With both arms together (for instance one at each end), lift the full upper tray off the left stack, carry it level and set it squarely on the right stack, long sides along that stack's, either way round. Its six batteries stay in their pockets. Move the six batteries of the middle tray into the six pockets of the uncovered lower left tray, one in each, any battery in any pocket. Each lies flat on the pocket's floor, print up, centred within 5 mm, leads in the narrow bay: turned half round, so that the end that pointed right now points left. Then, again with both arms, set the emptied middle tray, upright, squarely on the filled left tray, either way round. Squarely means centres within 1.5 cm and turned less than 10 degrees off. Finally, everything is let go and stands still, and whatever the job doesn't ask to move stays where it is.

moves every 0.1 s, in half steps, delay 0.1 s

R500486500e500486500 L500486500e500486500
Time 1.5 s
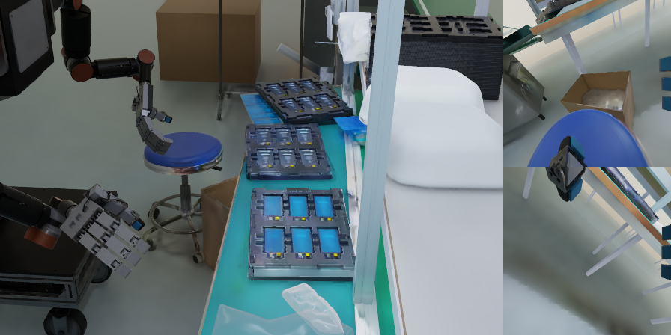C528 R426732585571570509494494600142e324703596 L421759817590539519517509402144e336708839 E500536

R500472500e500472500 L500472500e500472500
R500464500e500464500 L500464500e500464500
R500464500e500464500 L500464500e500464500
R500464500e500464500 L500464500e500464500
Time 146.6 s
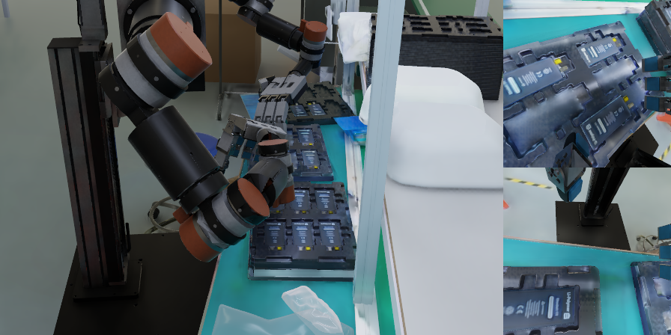C528 R486696611465591479454464419138e494655496 L516705682518598494505493400114e501638769 E500535

L500498494
hold
hold
hold
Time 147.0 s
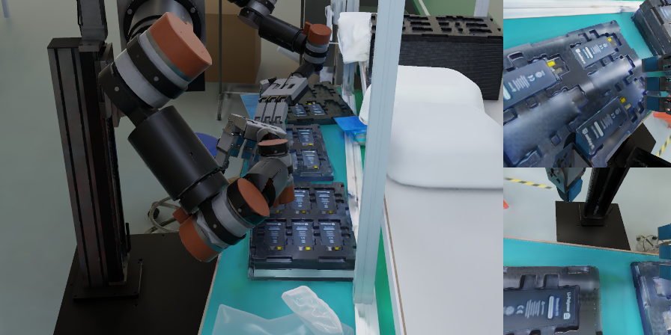C528 R486696611465591479454464419138e494655496 L516705681517598493503492400114e502638765 E500535

L500506500
L502512502
L502516504
L504516504500500498500
L502516502
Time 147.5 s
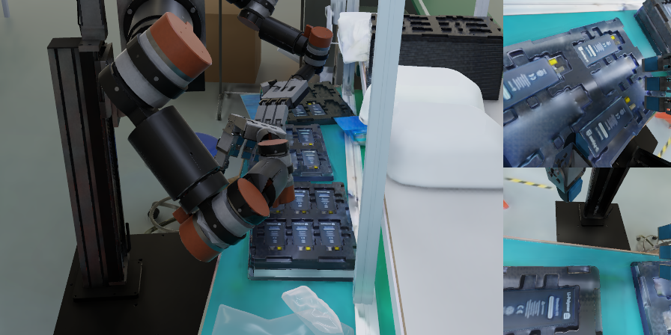C528 R486696611465591479454464419138e494655496 L517708682518598493503492400113e502638763 E500535

L500516500
L498510500500500500485
L498504500500500500485
L500502500500500500488
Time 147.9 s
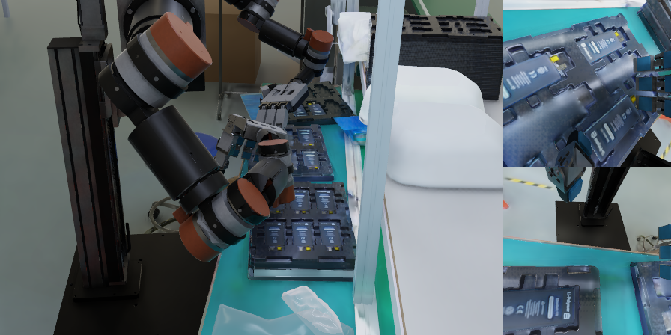C528 R486696611465591479454464419138e494655496 L517711682519598493503492400094e501639761 E500535

L500502500500500500485
hold
hold
L500494500
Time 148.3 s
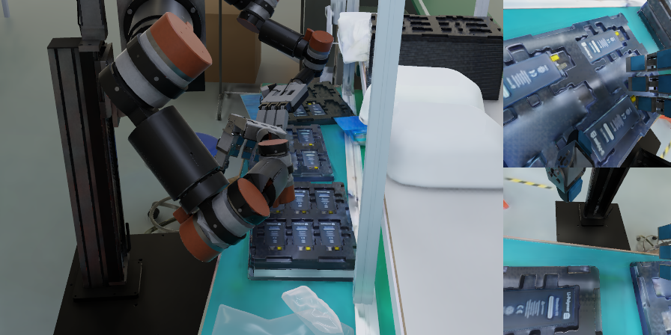C528 R486696611465591479454464419138e494655496 L517711682518598493503492400082e501639761 E500535

L500488500
L502476500
L502468500
L500480502
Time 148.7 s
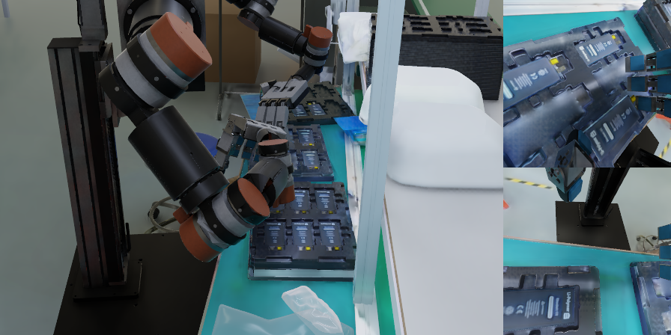C528 R486696611465591479454464419138e494655496 L517707682518598493503492400081e502638764 E500535

L500496502
hold
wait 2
L503496492500492500500
L505492486500486502500
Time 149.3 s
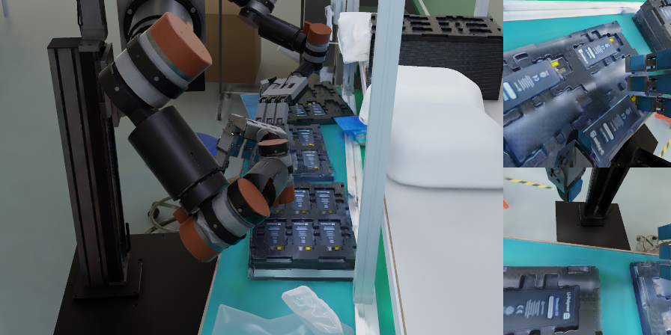C528 R486696611465591479454464419138e494655496 L517705681519598493504492400081e501638767 E500535

L508492475498472502500
L513490463498458500500
L517490459498446500500
L524490456496436500500
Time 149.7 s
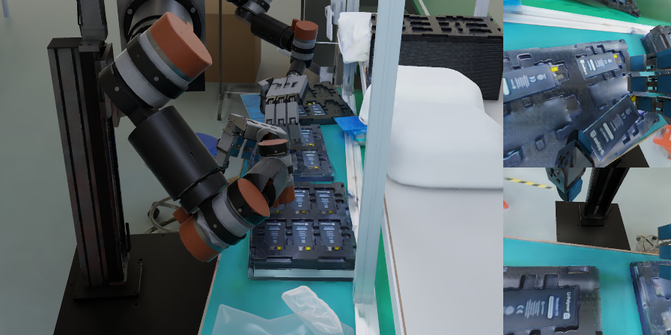C528 R486696611465591479454464419138e494655496 L521703674520598497531491405081e497640776 E500535

L523492466496434502500
L522492476496434502500
L521490492496432500500
L518490503496432500500
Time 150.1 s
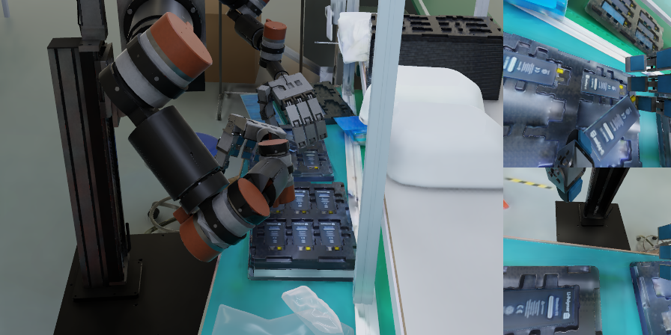C528 R486696611465591479454464419138e494655496 L528701668520598504574488433081e490645783 E500536

L516492521498434500500
L513492533498434500500
L516496551498432502500
L517496566496432502500e441556461
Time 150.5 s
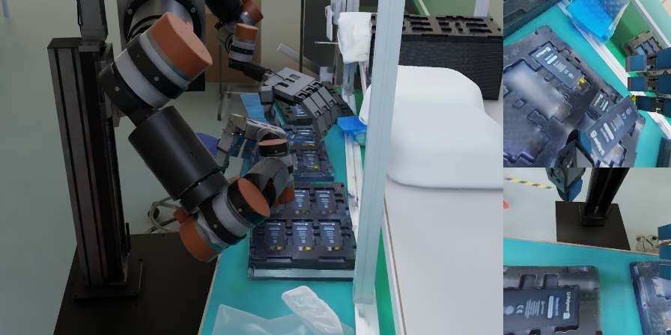C528 R486696611465591479454464419138e494655496 L533699674517598513597486479081e480656780 E500536

L521498586498432502500e477526466
L524500598500434500500
L522500614500434500500
L517506628498432502500
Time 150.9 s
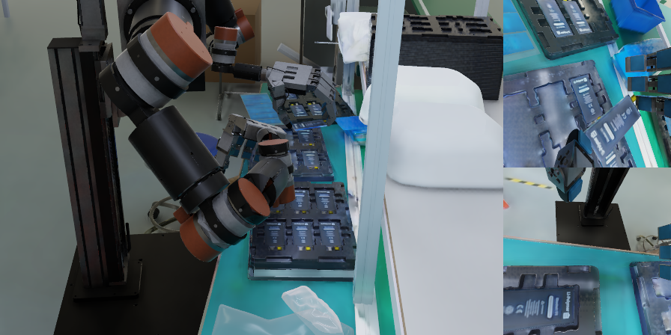C528 R487696611465591479454464419138e494655496 L538698695508598519594486531081e472664774 E500536

L514506640500434500500
L506512647500434502500
L503514651500436504500e503496510
L505516653500438504500e519486518
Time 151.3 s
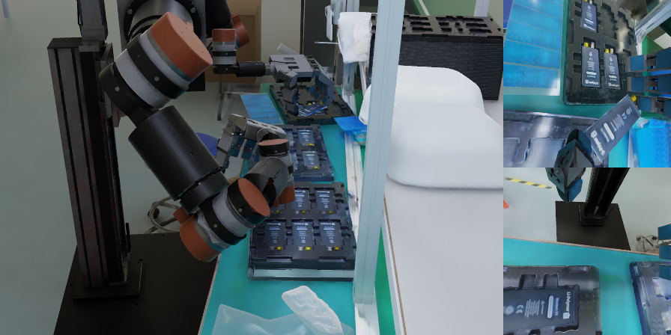C528 R487696611465591479454464419138e494655496 L540700726496598520567488573081e468666772 E500536

L513514654500436502500
L513518652498434502500
L510518639498434502500
L507518631498434502500e537482495
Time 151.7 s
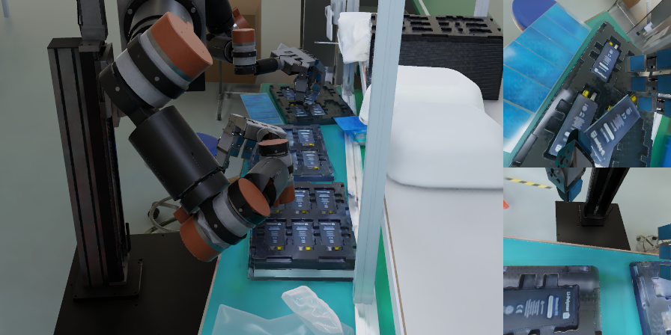C528 R487696611465591479454464419138e494655496 L542704759486598514525490596081e472664774 E500536

L505516603498442502500e541480487
L505510581498448502500
L500510550498464502500
L498506528498478500500
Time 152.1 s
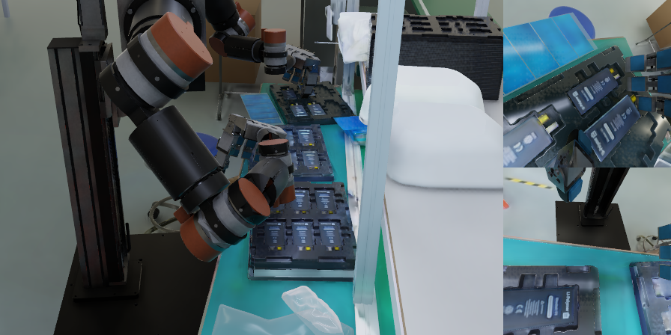C528 R487696611465591479454464419138e494655496 L543707779480598505484492598081e478662771 E500536

L499504512500490500500
hold
hold
hold
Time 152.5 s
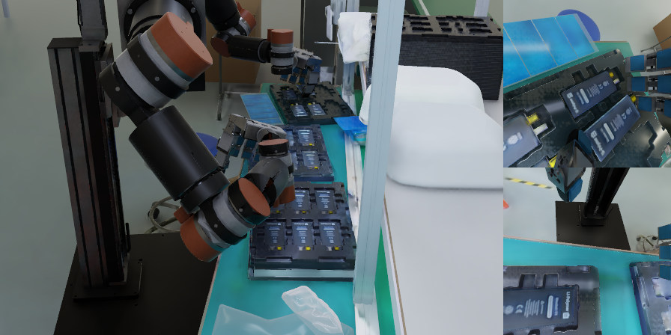C528 R487696611465591479454464419138e494655496 L543708782480598504477492597081e479661769 E500536

hold
L502500500
L504502498
L502504498
L500506500
L500506500
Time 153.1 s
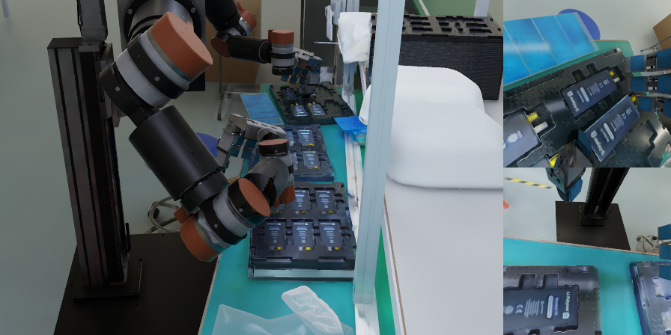C528 R487696611465591479454464419138e494655496 L543708782480598504477492597081e480661769 E500536

hold
L500500500500500500520
L500500500500500500520
L500500500500500500507
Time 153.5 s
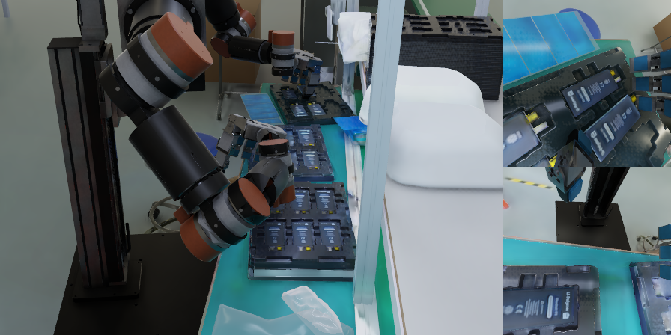C528 R487696611465591479454464419138e494655496 L543709782480598504477492597091e479661768 E500536

hold
hold
hold
L500500500500500500513
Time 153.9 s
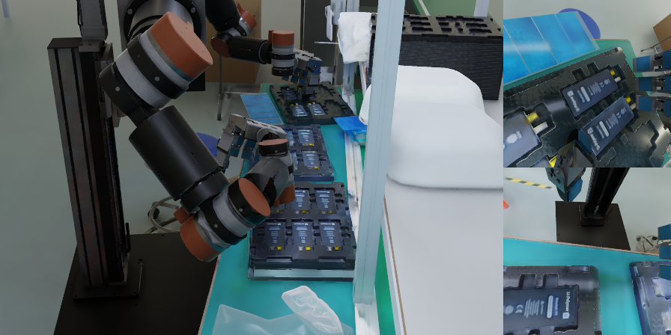C528 R487696611465591479454464419138e494655496 L543709782480598504477492597093e479661769 E500536

L500498500500500500513
L500490500500500500512
L500482500500500500507
L502478500
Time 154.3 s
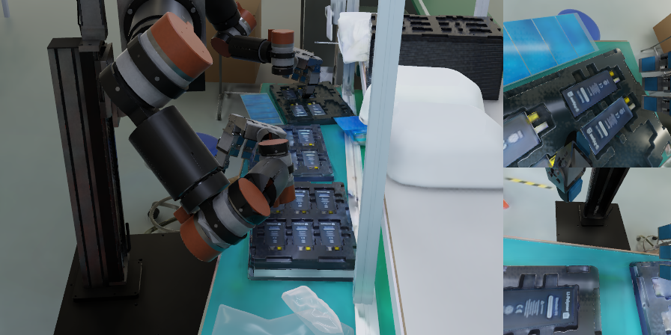C528 R487696611465591479454464419138e494655496 L543708782480598504477492597108e480661769 E500536

L502476500
L500486500
hold
hold
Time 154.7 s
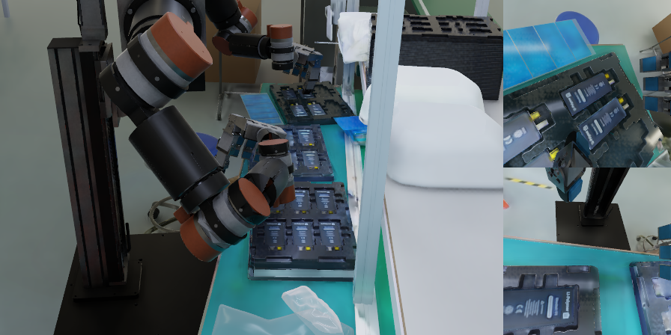C528 R487696611465591479454464419138e494655496 L543704782480598504477492597109e481660770 E500536

hold
B503496500
B506493500
B509490501
B512487501
B513486501
B510489501
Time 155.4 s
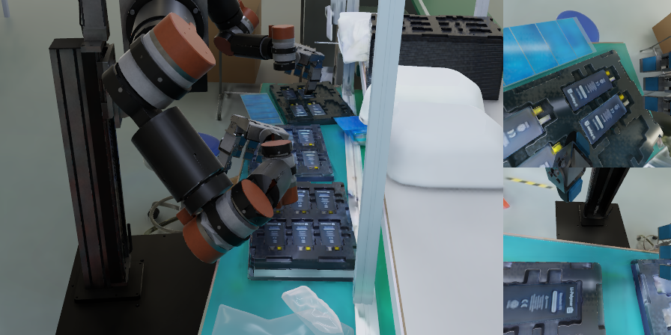C528 R488696609465591479454464419138e496655495 L545704780480598504477492597109e482660769 E500536

B507492501
B504495500
hold
hold
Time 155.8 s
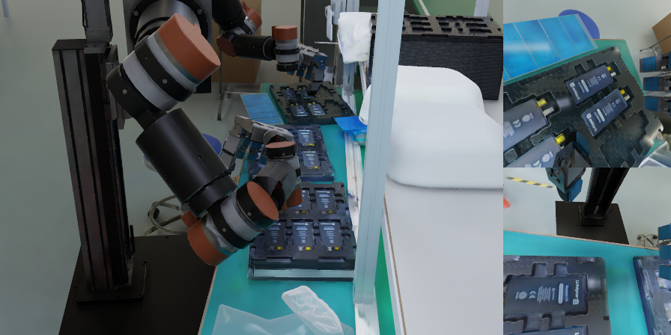C528 R490696608465591479454464419138e498655493 L547704778480598504477492597109e484660767 E500536

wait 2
L501494488500506500500
L502490476500512500500
L505488442500526500500
L505486414500536500500
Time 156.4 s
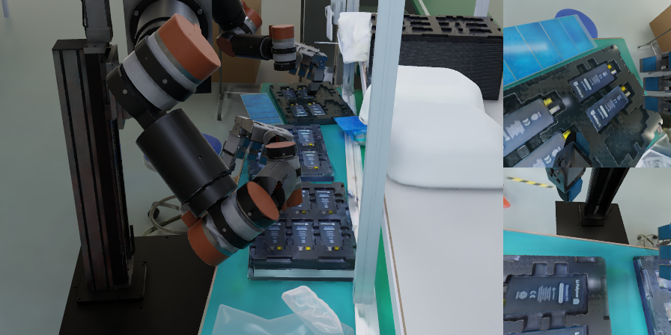C528 R490696608465591479454464419138e498655493 L547703774480598505485492598109e484660767 E500536

L502488382500544500500
L500490359500550502500
L495494347500550502500
Re490508501 L491494345500546500500
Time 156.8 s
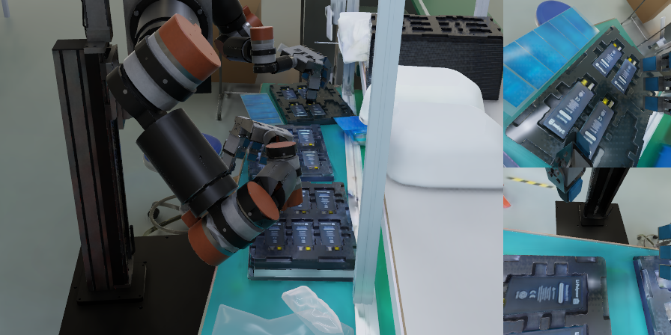C528 R490696608465591479454464419138e498655493 L548700748482598512518491598110e483662761 E500536

Re490508501 L485494342500546500500e511496443
L483496342500548502500e515490445
L489492347500552502500
L489494348500556502500
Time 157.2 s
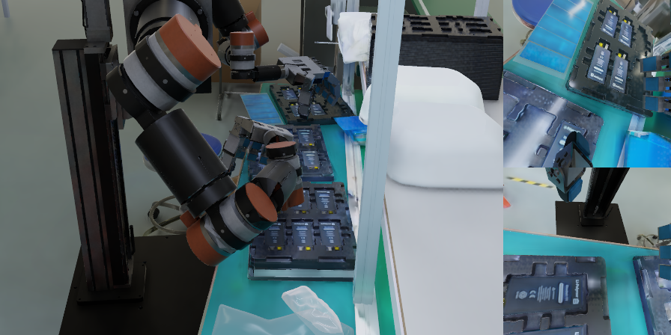C528 R490696608465591479454464419138e497656493 L545699714487597518552491585110e484662750 E500536

L492494365500560502500
L494494379502564504500
L491496413502566504505
L489496439502566504505
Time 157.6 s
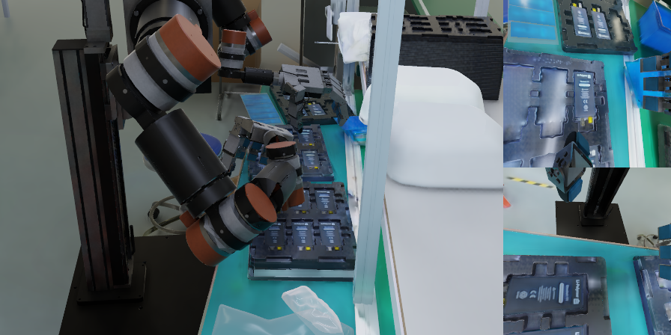C528 R490696608465591479454464419138e497656493 L543698686494597523585493552111e487658750 E500536

L486498475504566504509e560434595
L486498499504566504508e565410612
R509500509 L494498524506566503511
R518500520 L499500538508566503509
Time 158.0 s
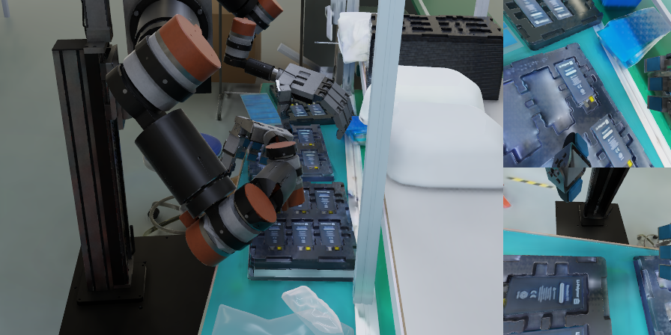C528 R491696608465591479454464419138e498656494 L539698680502597525600497502121e498644769 E500536

R535500539498500498500 L510502549510566503511
R548498552498500496500 L520502552510564503508
R561500567499498494500 L532502551510564503509
R567502580497498494500 L538504545510564501507
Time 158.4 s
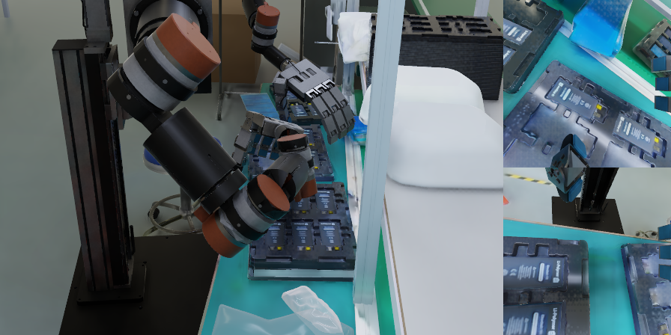C528 R499696617467592478453464419138e504656503 L540699688513596527588502452133e502624788 E500536

R562502574 L539508535510552499505
R553506561498498496500 L532512525508542501500
R534506543 L519510512504528500500
R522506528 L512508505502516500500
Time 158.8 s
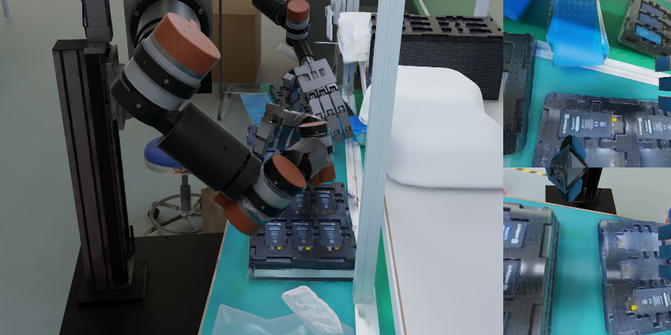C528 R512697631470592476453464419138e512654519 L546701695522594526564506424138e502620789 E500535

R511504513 L504506502502508500500
R502500504 Le496510500
Le496510502
hold
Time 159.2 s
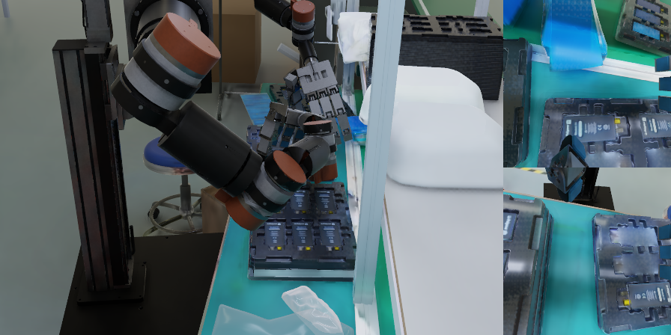C528 R514698634470592476453464419138e512654523 L547702695524594526560507420138e503622787 E500535

hold
hold
hold
hold
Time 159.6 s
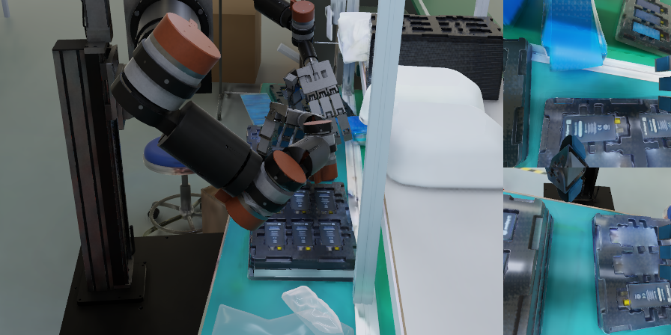C528 R514698634470592476453464419138e512655523 L547702695524594526560507420138e502622787 E500535

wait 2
R502506502 L498506496
R504512502 L497514494
R504512504 L497518494
R506512505502500502500 L497518492
R504516502 L497518494e492528495
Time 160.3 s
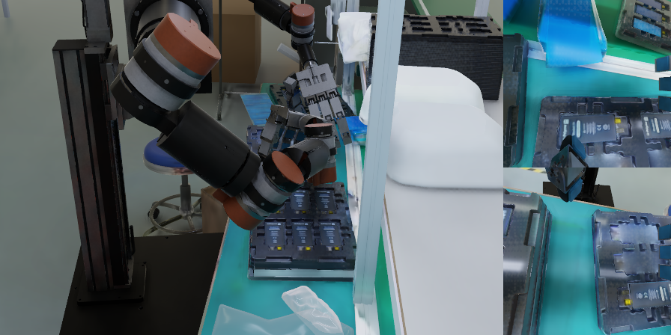C528 R515700634470592476453464419138e511656524 L547705694524594526560507420138e502624786 E500535

R502518500 L496518498e488530497
R502514500 L496514500
R504510500 L496510500
R508504501 L496506502
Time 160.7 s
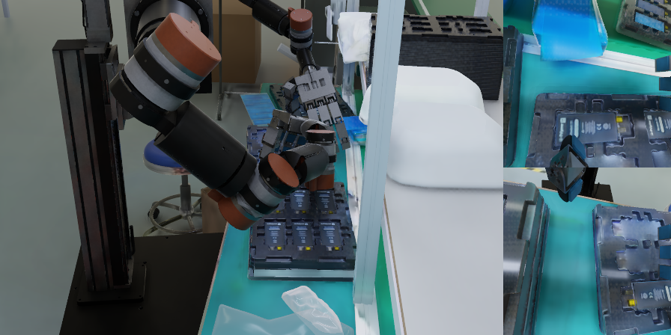C528 R515704634470592477454464419138e509657526 L546708693524594526560507420138e501629786 E500535

R510500501 L494502501
R510500501 L492502501
R508500501 L492502499
L494500499
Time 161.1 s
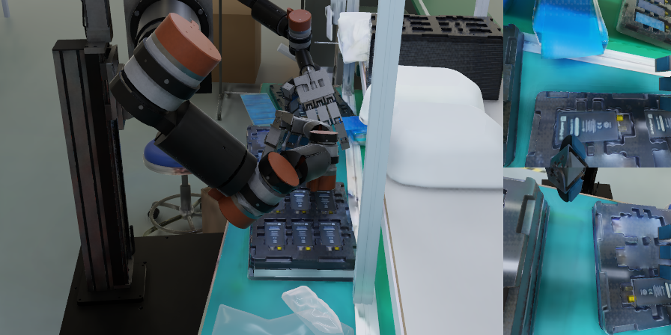C528 R517704634469592477454464419138e509657527 L545708694524594526560506421139e500629786 E500535

L496500502
hold
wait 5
R502498500 L496498500
R504496500 L494496499
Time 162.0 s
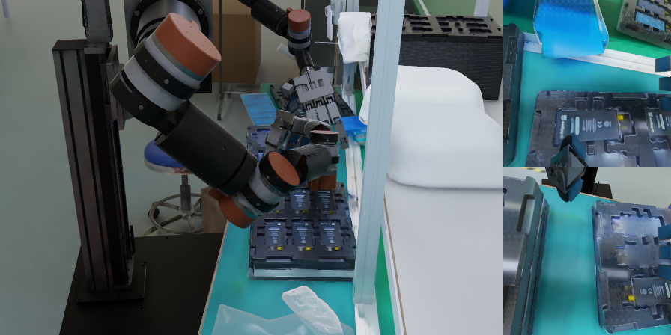C528 R517704634469592477454464419138e509657527 L545708694524593526560506421139e500629787 E500535

R502494498 L496494500
R502492498 L496492500
R504494500 L498494500
hold
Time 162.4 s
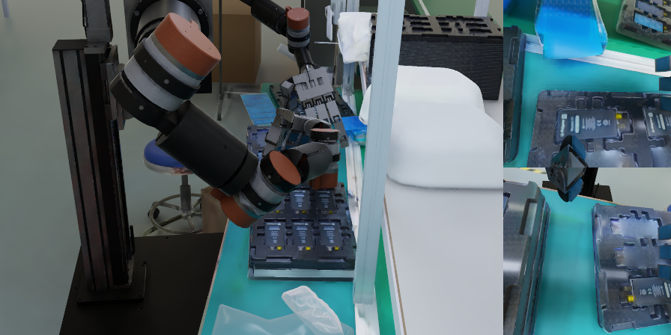C528 R517702634469592477454464419137e510657527 L545707694524593526561506421139e500628787 E500535

Le496510500
Le496510500
L496502500
L496502500
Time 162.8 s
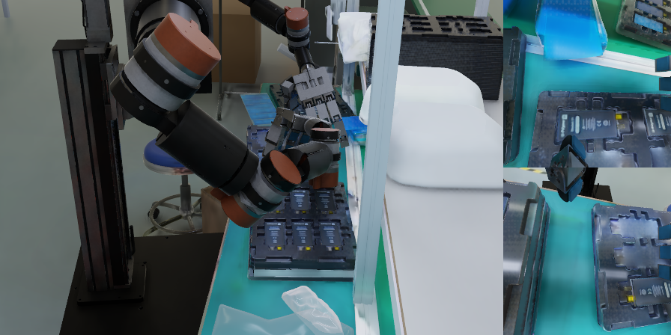C528 R517702634469592477454464419137e510656527 L545707694524593526561506421139e500628787 E500535

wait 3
R502498498 L498498500
R502496498 L496494500
R502490500 L496488500
R502484500 L498484500
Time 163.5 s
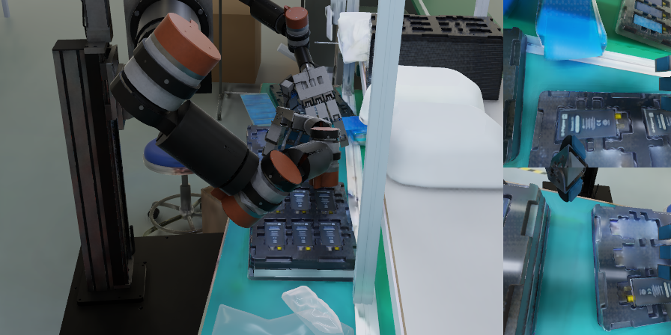C528 R517701634469592477454464419137e511656526 L545706694524593526560506421139e500628788 E500535

R498490502 L494490501
R493498505 L488496505e489508511
R481500512 L475500512e482510520
R473502516 L467502515
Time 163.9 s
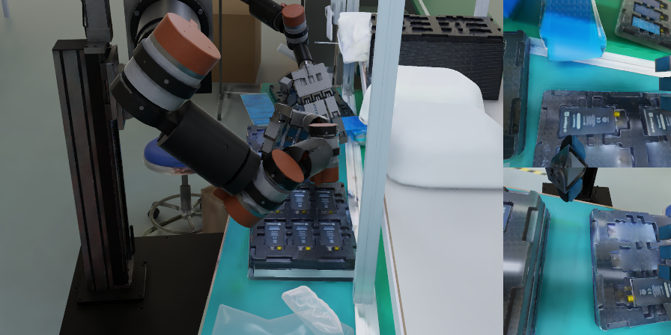C528 R516699635469592477454464419137e511655526 L543704695524593526560506421139e499627790 E500535

R464502519 L458502518
R458500524 L452500522
R452500526 L445500527
R449502528 L441502527
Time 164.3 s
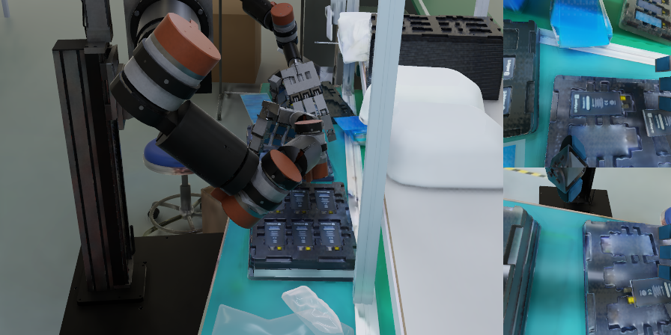C528 R507699640469592477454464419137e510656528 L535704699524593526561506421139e494626796 E500535

R447502527 L441502529
R447500527 L443502529
R454500526 L446502525
R456500526 L448502525
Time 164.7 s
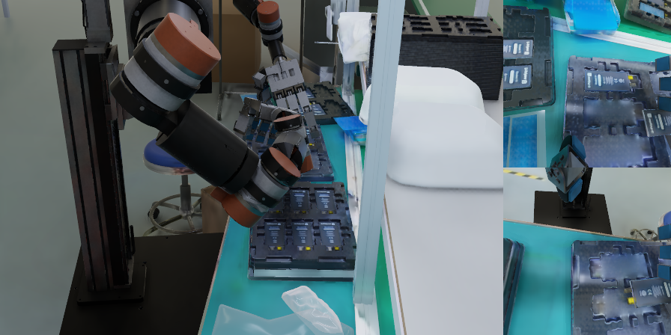C528 R496699646469592477454464419137e510656531 L523704705524593526560506421138e488624804 E500535

R462502523 L454502522
R468502517 L460502519
R479500512 L473500512
R487500507 L481500506
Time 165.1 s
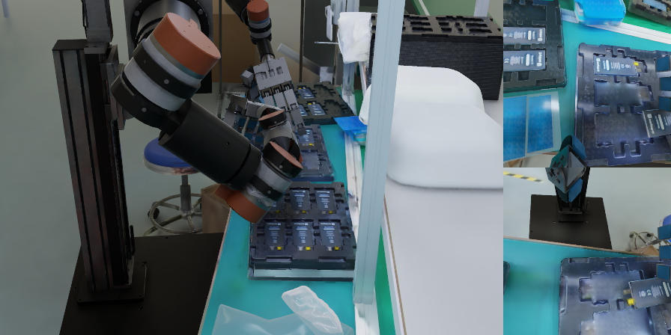C528 R487700650469592477454464419137e511655535 L515704709524593526561506421138e483623809 E500535

R496504504 L490506503
R500510502 L494510501
R502510500 L496508500e506496497
R502506500 L496508500e510494495
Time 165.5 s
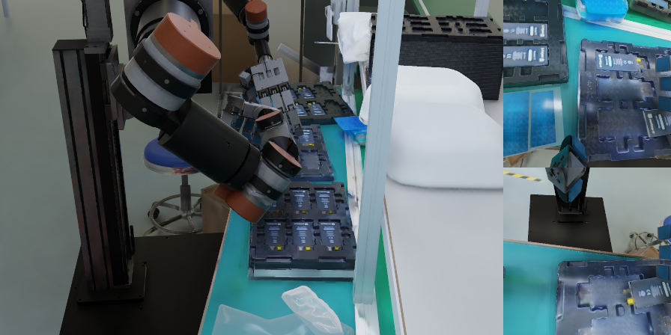C528 R486701651469592477454464419136e511655536 L513706710525593526560506421139e481623810 E500535

R494502501 L506504501
R486500501 L514500499
R489494493 L512494499
R495488488 L508490501
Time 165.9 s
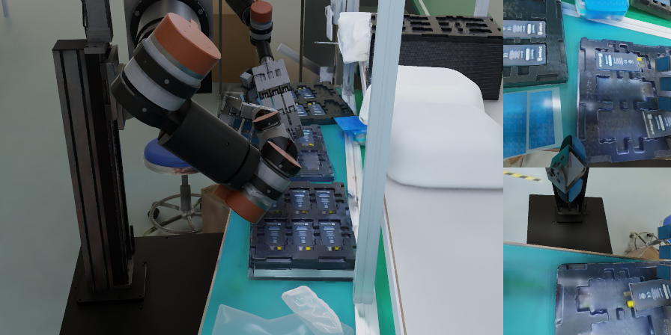C528 R484701651469592477454464419137e511655535 L514706710523594526560507420139e483622809 E500535

R501484466 L504486502
R503484446500500502500 L504482504
R509490420 L506480501498504502500
R511492405502502502500 L504482496496508502500
